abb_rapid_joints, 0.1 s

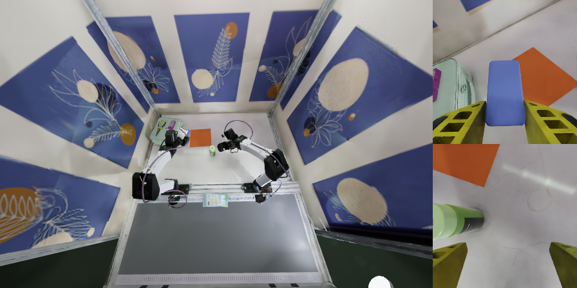R joints 36 88 62 -34 -3 15, 302 -76 102, 35 33 -87, 41 -89 -17, 89. L joints -6 69 41 -4 11 22, 371 232 168, 81 -27 -52, -44 -87 -22, 36. Camera -166 -16 942, 51 1 -86, -2 -100 -2
T_ROB_R: MoveAbsJ [36.4,88.3,61.6,-33.8,-3.3,15.0], vmax, fine, tool0;
T_ROB_R: g_MoveTo 88.8;
T_ROB_L: MoveAbsJ [-6.0,69.0,40.9,-3.7,10.6,22.0], vmax, fine, tool0;
T_ROB_L: g_MoveTo 35.8;

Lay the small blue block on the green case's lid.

T_ROB_R: MoveAbsJ [34.9,82.1,50.7,-18.6,-9.0,1.0], vmax, fine, tool0;
T_ROB_R: g_MoveTo 90.3;
T_ROB_L: MoveAbsJ [1.6,72.8,42.8,-6.1,17.1,23.3], vmax, fine, tool0;
T_ROB_L: g_MoveTo 0.0;
